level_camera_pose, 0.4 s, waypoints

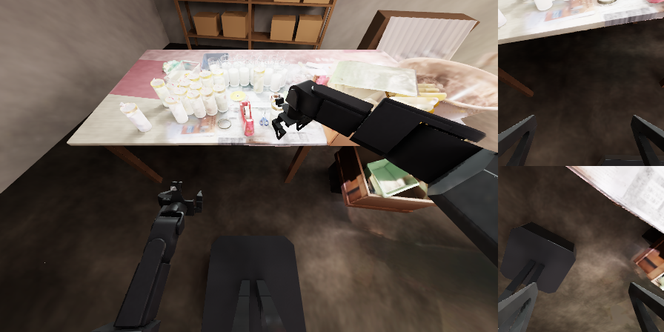R 163 425 412, 1 100 0, 87 0 49, 99. L -249 534 192, -8 57 82, 99 15 -1, 99. Base. Camera 638, 0 86 51, 100 0 0
R541606353501600500587500549099 L438634298492557582599515499099 B500500500

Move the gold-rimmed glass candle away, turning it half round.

R541606353501600499587500550099 L438634298492556582599515499099 B520500500
